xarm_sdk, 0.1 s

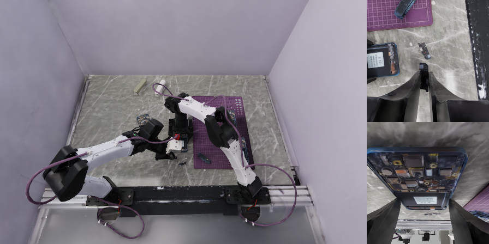R 281 -6 11, -20 0 -98, -2 -100 0, 71. L 160 30 93, -11 -78 -61, -99 13 1, 14. Camera -181 10 954, 52 -3 -85, -1 -100 3
right.set_servo_cartesian([281.3, -5.8, 11.4, 179.8, 11.7, -1.0])
right.set_gripper_position(706)
left.set_servo_cartesian([160.2, 29.6, 93.1, 179.1, -52.2, -96.7])
left.set_gripper_position(136)

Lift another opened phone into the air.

right.set_servo_cartesian([283.2, -6.2, 29.1, 179.8, 10.6, -1.0])
right.set_gripper_position(301)
left.set_servo_cartesian([160.4, 29.4, 93.4, 179.1, -52.2, -96.8])
left.set_gripper_position(0)
